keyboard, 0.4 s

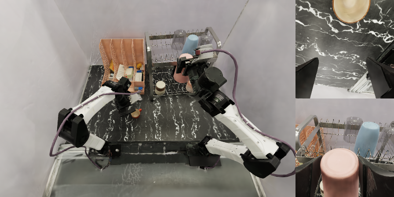R 163 401 453, -16 -17 97, 99 -3 15, 64. L -181 729 354, 14 99 5, 35 0 -94, 88. Camera 849, -2 86 51, 100 3 0

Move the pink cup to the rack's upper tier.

R> a18 r89 w22 i1 q3 j2 x41 L> x1
